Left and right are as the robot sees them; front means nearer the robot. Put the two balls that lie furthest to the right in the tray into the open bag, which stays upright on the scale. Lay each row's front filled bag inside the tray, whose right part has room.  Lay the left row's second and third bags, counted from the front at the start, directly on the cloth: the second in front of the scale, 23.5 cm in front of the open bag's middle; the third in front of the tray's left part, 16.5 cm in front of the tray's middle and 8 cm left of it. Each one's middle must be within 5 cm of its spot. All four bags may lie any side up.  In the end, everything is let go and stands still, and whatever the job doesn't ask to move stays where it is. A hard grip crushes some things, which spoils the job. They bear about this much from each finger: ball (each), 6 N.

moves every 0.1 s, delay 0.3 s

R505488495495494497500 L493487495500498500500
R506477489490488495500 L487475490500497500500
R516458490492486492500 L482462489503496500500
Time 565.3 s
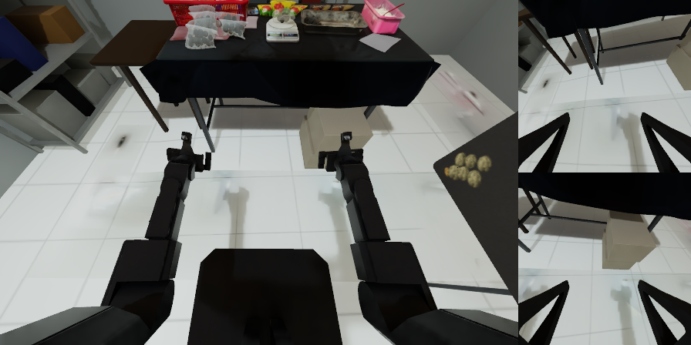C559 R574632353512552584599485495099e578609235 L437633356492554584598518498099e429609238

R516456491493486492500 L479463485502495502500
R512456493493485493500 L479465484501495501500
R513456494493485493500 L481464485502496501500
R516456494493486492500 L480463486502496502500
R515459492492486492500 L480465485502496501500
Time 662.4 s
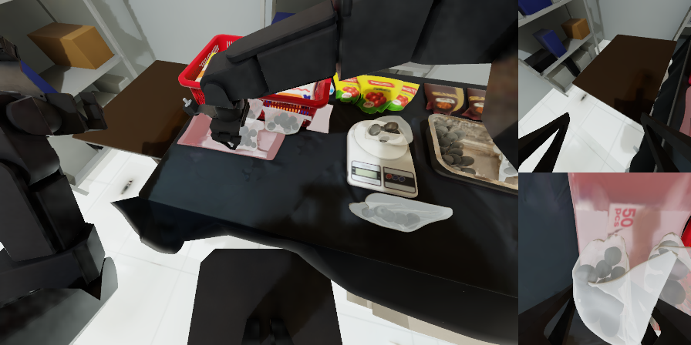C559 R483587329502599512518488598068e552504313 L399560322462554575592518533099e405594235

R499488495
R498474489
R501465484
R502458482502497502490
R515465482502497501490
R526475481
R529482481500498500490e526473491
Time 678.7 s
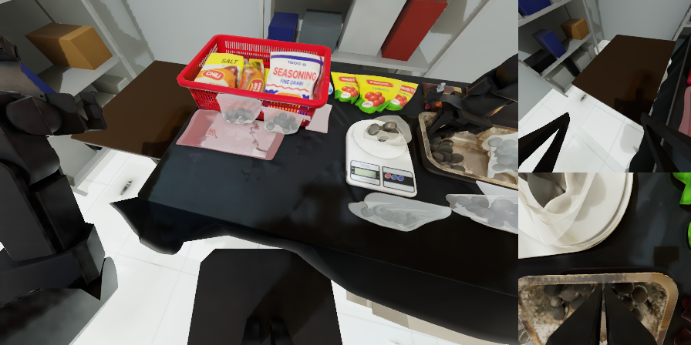C559 R617587330487599505535500594003e639515260 L399560322462554575592518533099e405594235

R511465492
R515454487501502500540
R521456480501503499540
R521461474500503499540
R517461474500503500525
R513476483501502499514
R510493492501502499505e503493489
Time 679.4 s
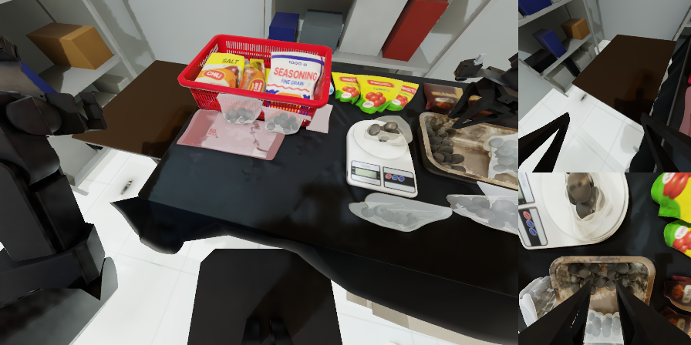C559 R618567325485599504533501594046e640509255 L399560322462554575592518533099e405594235

R508503495e501496496
R509501496
R507500497
R507500497
R507501497
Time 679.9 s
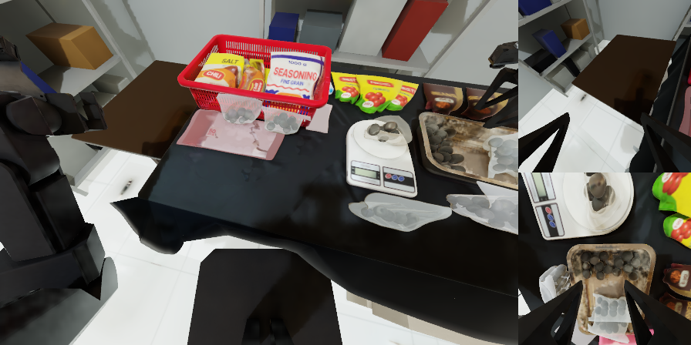C559 R620562321486599504533501594059e642505249 L399560322462554575592518533099e405594235

R506501497
R504501499
R502500500
hold
hold
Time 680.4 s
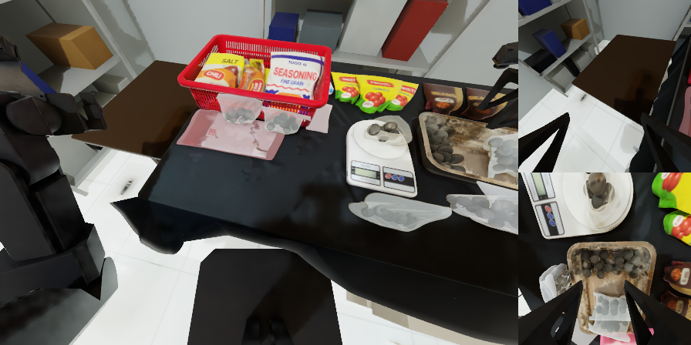C559 R621562320486599504534500594059e642506248 L399560322462554575592518533099e405594235

hold
hold
hold
hold
hold
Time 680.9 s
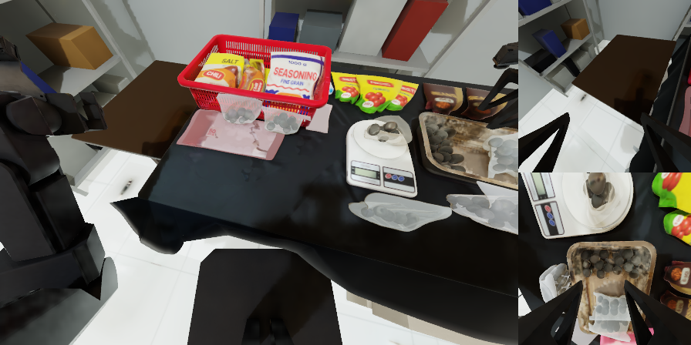C559 R621562320486599504534500594059e642506248 L399560322462554575592518533099e405594235

hold
hold
hold
hold
hold
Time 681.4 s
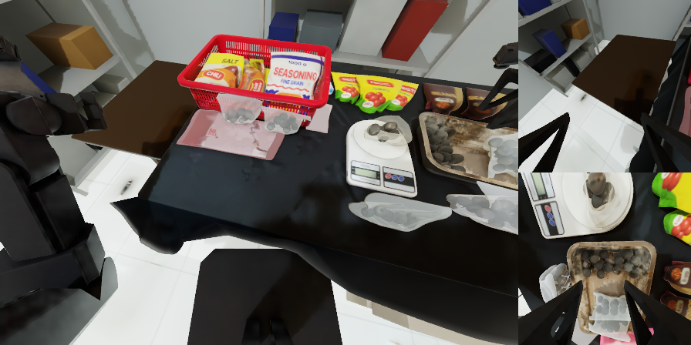C559 R621562320486599504534500594059e642506248 L399560322462554575592518533099e405594235

done
